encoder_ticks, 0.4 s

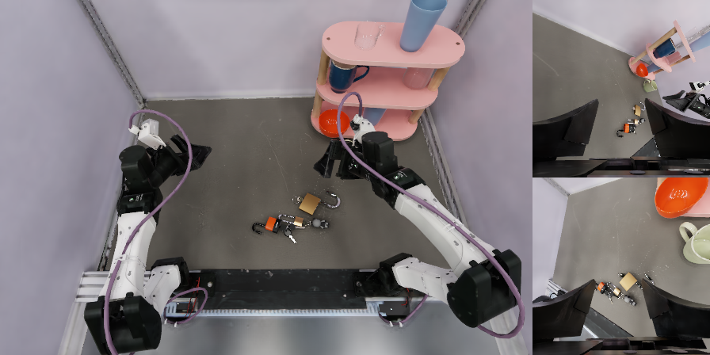R joints 22 63 49 -19 -9 26, 297 -140 200, 70 46 -55, 22 -87 -45, 91. L joints 7 52 41 -4 32 -32, 312 240 256, 88 -42 -23, -19 -75 63, 91. Camera -162 18 949, 49 3 -87, 0 -100 -4
2300,2762,2604,1836,1944,2340,91,2126,2637,2509,2005,2409,1682,91

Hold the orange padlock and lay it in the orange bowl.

2288,2827,2667,1789,1929,2221,86,2106,2647,2508,1976,2455,1780,91
